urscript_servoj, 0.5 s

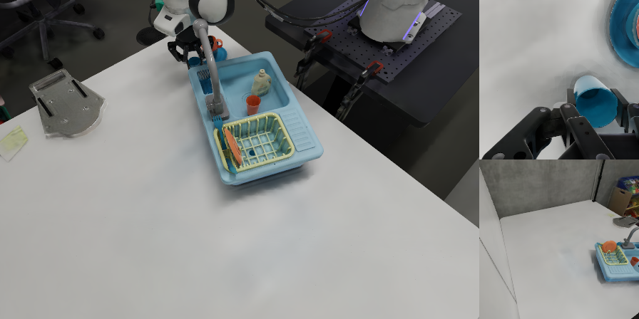R joints -29 47 -8 -112 9 157 -100, 465 -357 42, -2 -1 -100, -85 52 2, 40. Camera 818 228 657, -32 -33 -89, -73 68 1
servoj([-0.5078, 0.8117, -0.1350, -1.9555, 0.1553, 2.7393, -1.7469])
rq_move(138)

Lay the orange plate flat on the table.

servoj([-0.5328, 0.8143, -0.1145, -1.9490, 0.1778, 2.7489, -1.7830])
rq_move(75)
